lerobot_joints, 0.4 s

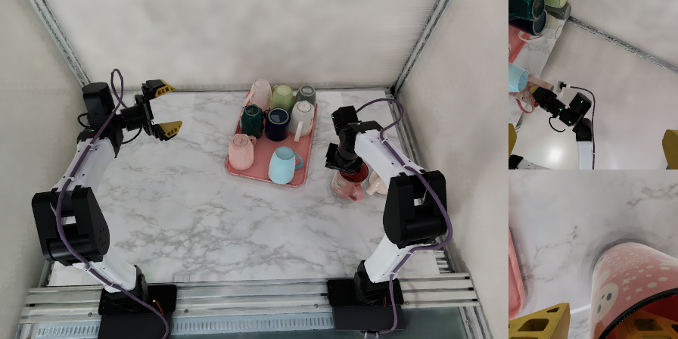R joints 9 99 72 -52 5 27, 349 -271 94, 20 -6 -98, -35 -94 -1, 29. L joints 7 95 71 1 67 -89, 433 192 290, 45 -88 -15, 40 5 92, 93. Camera -152 13 967, 50 -3 -87, -3 -100 1
{"right_j1.pos": 9.1, "right_j2.pos": 98.5, "right_j3.pos": 72.1, "right_j4.pos": -52.4, "right_j5.pos": 4.9, "right_j6.pos": 27.4, "right_grip.pos": 31, "left_j1.pos": 7.0, "left_j2.pos": 95.2, "left_j3.pos": 70.7, "left_j4.pos": 0.7, "left_j5.pos": 66.9, "left_j6.pos": -89.4, "left_grip.pos": 100}

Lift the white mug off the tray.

{"right_j1.pos": 10.2, "right_j2.pos": 97.4, "right_j3.pos": 78.4, "right_j4.pos": -61.5, "right_j5.pos": 2.6, "right_j6.pos": 26.0, "right_grip.pos": 32, "left_j1.pos": 7.0, "left_j2.pos": 95.2, "left_j3.pos": 70.7, "left_j4.pos": 0.7, "left_j5.pos": 66.9, "left_j6.pos": -89.4, "left_grip.pos": 100}
